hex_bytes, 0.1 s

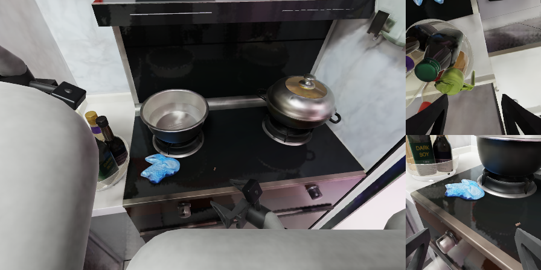R 69 531 284, -74 17 65, 66 0 75, 89. L -327 305 314, 0 100 0, -8 0 -100, 55. Base. Camera 636, 1 72 70, 100 -2 0

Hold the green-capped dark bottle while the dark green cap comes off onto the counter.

80080080080080080002380080080080080080064784080F7F8
